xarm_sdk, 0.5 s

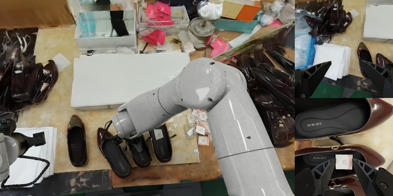R 307 13 38, 0 0 -100, 94 35 0, 43. L 289 369 231, 38 21 -90, 18 -97 -15, 89. Camera 101 -20 915, 41 -3 -91, -8 -100 0
right.set_servo_cartesian([307.5, 13.3, 38.0, -179.9, -0.2, 110.2])
right.set_gripper_position(403)
left.set_servo_cartesian([288.8, 369.2, 231.3, -170.7, -24.1, 6.4])
left.set_gripper_position(838)

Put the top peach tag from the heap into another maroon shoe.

right.set_servo_cartesian([307.4, 12.9, 26.8, -179.9, -0.1, 110.2])
right.set_gripper_position(368)
left.set_servo_cartesian([288.8, 369.3, 231.2, -170.6, -24.1, 6.4])
left.set_gripper_position(840)
